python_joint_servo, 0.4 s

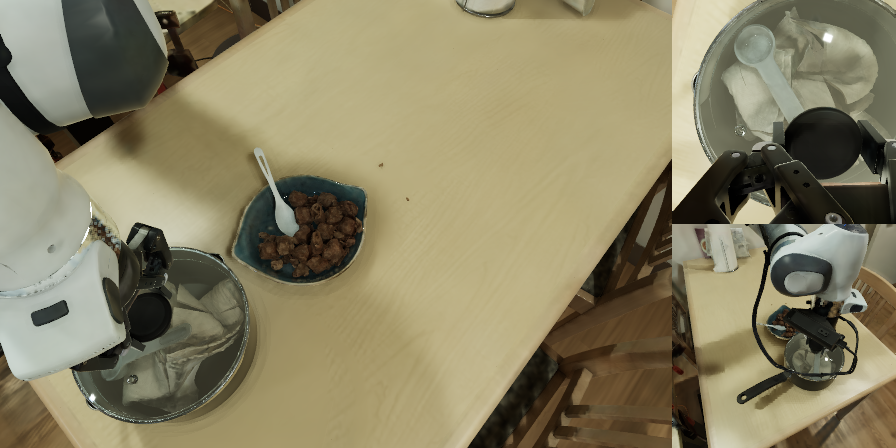R joints -2 31 -17 -107 13 137 -45, 605 -198 135, -1 -1 -100, -34 94 -1, 56. Camera 841 -171 599, -28 36 -89, 78 62 1
arm.servo_j([-0.031, 0.548, -0.303, -1.873, 0.225, 2.389, -0.781])
arm.gripper.move(0.056)

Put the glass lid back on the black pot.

arm.servo_j([-0.024, 0.541, -0.308, -1.878, 0.216, 2.395, -0.775])
arm.gripper.move(0.080)
